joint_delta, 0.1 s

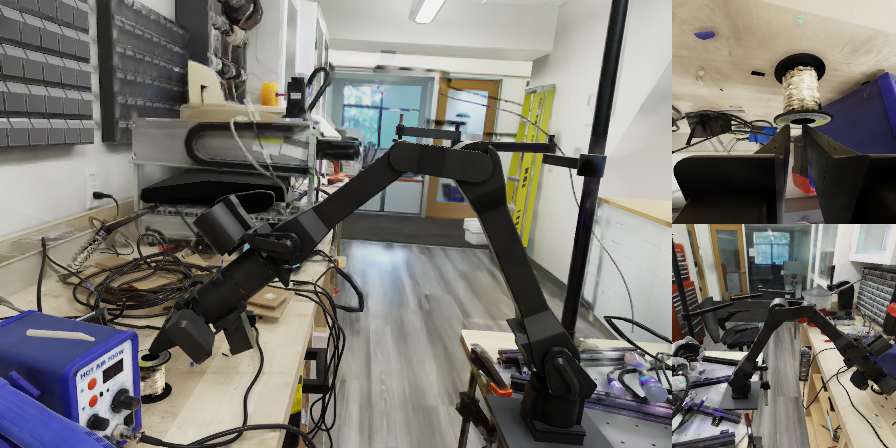R joints -4 119 77 0 -13 169, 547 -2 70, 74 17 -65, -22 98 1, 10. Camera 285 562 381, 4 -98 -21, -100 -6 6

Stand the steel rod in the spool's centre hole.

R501478523456502501505
